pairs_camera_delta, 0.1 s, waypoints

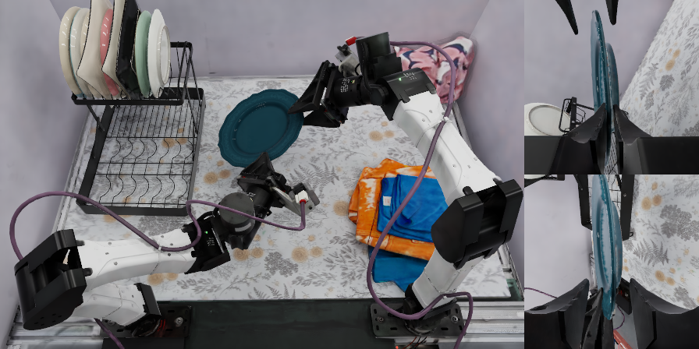R 80 -129 843, -74 0 67, 61 42 67, 41. L 10 -33 830, 45 -77 45, 46 63 62, 5. Camera 964, -2 -52 -86

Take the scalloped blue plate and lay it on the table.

R: position x=-4 y=+1 z=+11 rotation rx=-0.6 ry=+0.3 rz=+0.4 grip=-20 | L: position x=+0 y=+0 z=+0 grip=-5
